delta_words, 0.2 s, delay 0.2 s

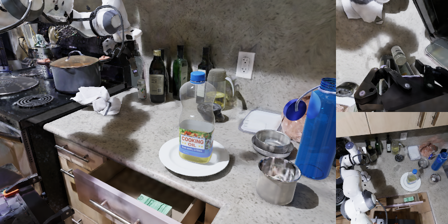R -158 319 1163, 22 96 17, -26 -12 96, 71. Camera 624, 0 42 91, 100 0 0

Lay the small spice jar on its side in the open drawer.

R right 17 down 31 away 13 tipaway 0 close 1
